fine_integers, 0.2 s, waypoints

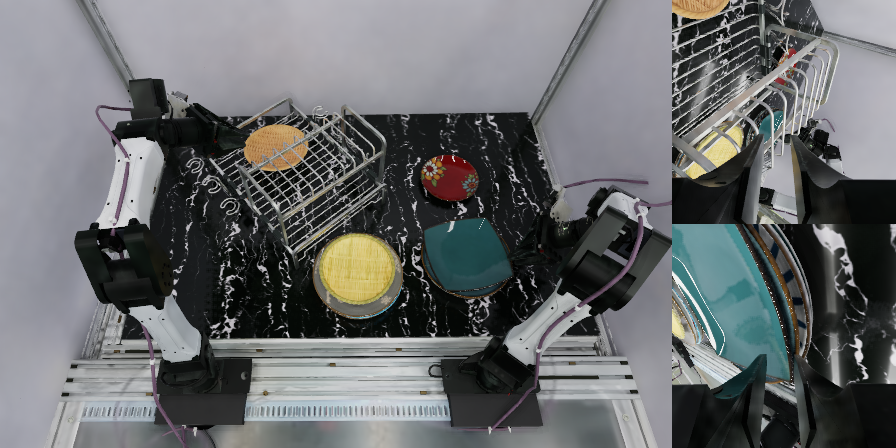R 257 -399 84, 25 57 -78, -18 -77 -62, 19. L 445 228 283, 59 -60 -54, 37 -38 84, 21. Camera -169 11 963, 50 1 -86, 0 -100 -1
25692,-39924,8383,-24610,3295,-2363,1885,44523,22776,28272,20101,8187,4493,2104

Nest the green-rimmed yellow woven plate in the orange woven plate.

25835,-40084,8361,-24648,3307,-2471,1967,41514,20386,29298,19889,8486,4263,2024
